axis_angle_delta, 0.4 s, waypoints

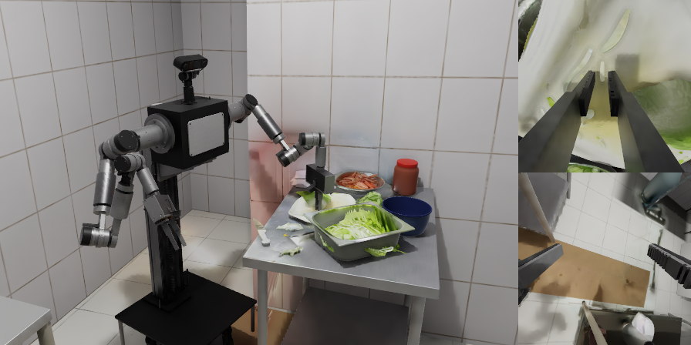R 402 -414 118, 59 -4 -80, 46 -80 38, 92. L 564 249 43, 0 0 -100, -85 52 0, 14. Base. Camera 1370 -1352 851, -54 77 -34, 82 57 0

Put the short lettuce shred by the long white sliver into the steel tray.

right rotation: -0.60 -0.44 0.67 0.1
left position: 0.1 0.0 -2.1; rotation: -0.69 -0.27 -0.67 0.7; gripper: 1.5
base: 0.0 0.0 0.0
